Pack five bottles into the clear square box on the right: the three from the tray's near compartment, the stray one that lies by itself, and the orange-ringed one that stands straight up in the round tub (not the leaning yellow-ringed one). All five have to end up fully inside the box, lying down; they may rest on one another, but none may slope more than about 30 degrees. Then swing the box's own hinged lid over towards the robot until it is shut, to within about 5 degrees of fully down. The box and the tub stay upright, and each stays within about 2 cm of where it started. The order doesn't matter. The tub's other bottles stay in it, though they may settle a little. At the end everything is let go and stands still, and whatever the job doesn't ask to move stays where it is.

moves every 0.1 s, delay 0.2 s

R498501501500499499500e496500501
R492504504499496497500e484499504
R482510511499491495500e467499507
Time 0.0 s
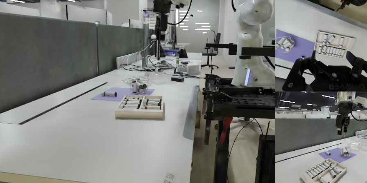C511 R524505556497600502507502400088e633390571

R471517520499485491500e445501510
R460528533501480487500e423505511
R454541548503477483500e405512509
R450554563505475480500e393522505
R451564578508473478500e387533498
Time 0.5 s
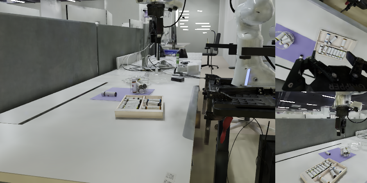C511 R516510564504600501523500403088e619391573

R454568591512472477500e388544492
R459565599515471476500e395553485
R465556601517471475500e406559480
R470543596518472476500e420561477
R474529586518475478500e435557476
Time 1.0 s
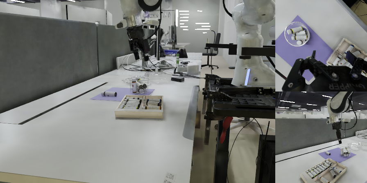C511 R504534596526595518553501415088e587402572

R478516570516479481500e451549478
R482506548512485486500e467537483
R487499527508491491500e481523488
R492495514505495494500
R496492507503497496500
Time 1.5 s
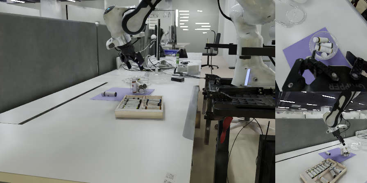C511 R498543621537584539571501430088e568417567

R498491505502498497500
R499492504502498497500
R500493504502498497500
R500495503
R500498502
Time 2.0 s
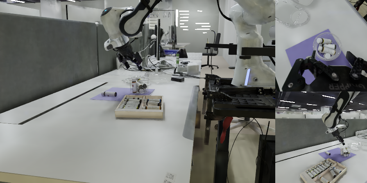C511 R497542622538583541573501431088e567419566

hold
hold
hold
hold
hold
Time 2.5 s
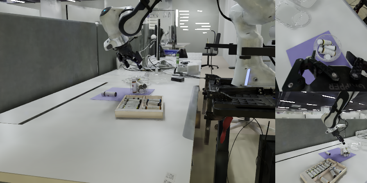C511 R497542622539582543574500432088e566420566

hold
hold
R500510499500501501460
R499519500500501501460
R499525500500501501460
R497525499499501501460
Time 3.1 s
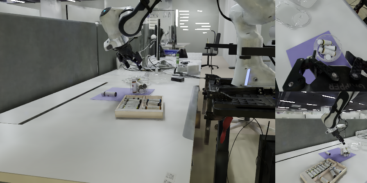C511 R497542623539581543574500432080e566420565

R495525498499501502469
R493523497498502503479
R493522496498502504489
R493520495498503504500
R494518495497503505500
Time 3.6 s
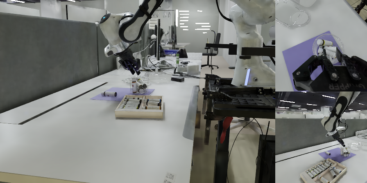C511 R498548624541579545574499433033e563424565

R494518494497503505500
R494518494497503505500
R495518494497504505500
R495516494497504505500
R495514494497504505500
